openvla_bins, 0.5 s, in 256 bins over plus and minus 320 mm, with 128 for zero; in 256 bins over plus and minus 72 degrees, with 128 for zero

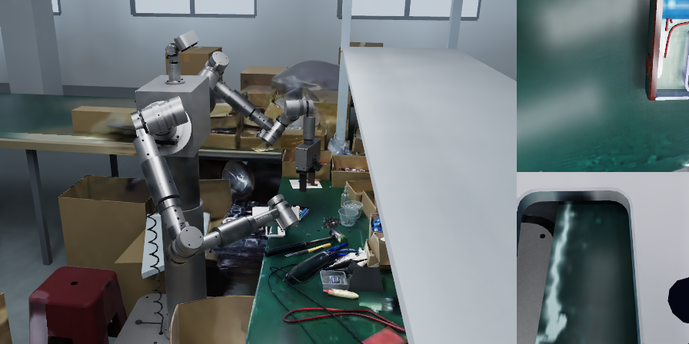R 58 189 1866, 2 35 94, 100 0 -2, 65. L 183 47 2021, 0 94 34, -44 30 -85, 78. Camera 837, 0 -94 -34

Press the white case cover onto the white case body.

126 119 126 128 128 128 184 128 128 128 128 128 128 255
